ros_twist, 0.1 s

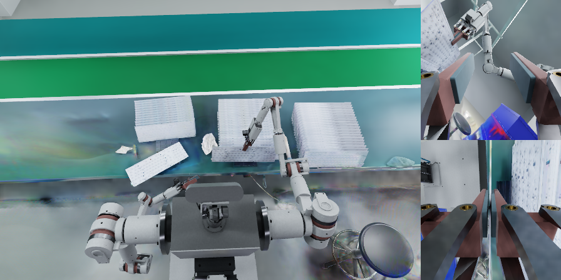R 481 -199 193, -28 28 -92, 95 -4 -30, 3. L 316 81 171, 25 -84 48, -63 23 74, 42. Camera -160 15 1432, 49 -2 -87, -4 -100 0

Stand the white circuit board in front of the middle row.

right_twist: {linear: {x: 0.024, y: -0.090, z: -0.094}, angular: {x: -0.02, y: -0.07, z: -0.04}}
right_gripper: {position: 0.000}
left_twist: {linear: {x: 0.000, y: 0.000, z: 0.000}, angular: {x: 0.00, y: 0.00, z: 0.00}}
left_gripper: {position: 0.044}
